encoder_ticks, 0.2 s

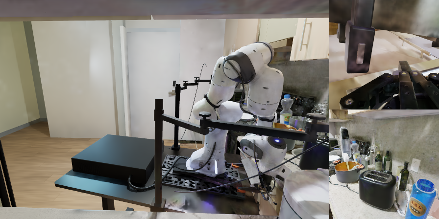R joints 99 -28 -138 -172 -4 180 -48, 244 -42 76, 3 38 -93, -19 91 36, 0. Camera -57 -921 687, -23 94 -23, 97 24 0
3176,1729,478,97,2006,4098,1497,0

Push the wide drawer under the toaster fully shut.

3186,1660,431,97,1989,4217,1460,0
